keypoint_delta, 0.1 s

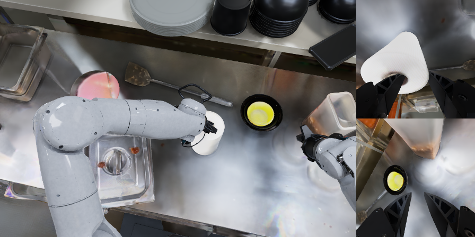R 416 869 291, 3 89 46, 46 39 -80, 29. L 77 890 385, 20 90 38, -88 0 47, 55. Camera 1081, 0 91 41, 100 0 0

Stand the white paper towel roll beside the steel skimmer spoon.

R500500500498498504502501497 L500499500495501501503501496
